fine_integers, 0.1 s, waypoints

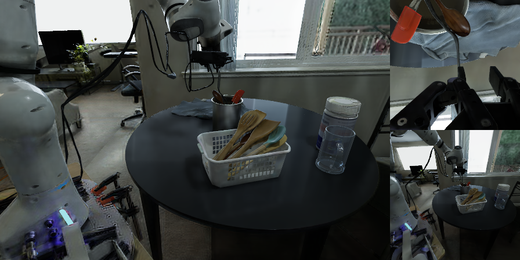R 715 103 298, 50 37 -78, -54 84 5, 36. Camera -1 -569 499, 59 67 -46, 74 -68 -3
71505,10328,29820,-6816,24000,3081,3587

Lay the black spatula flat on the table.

73457,9916,29708,-6885,23498,3036,3605
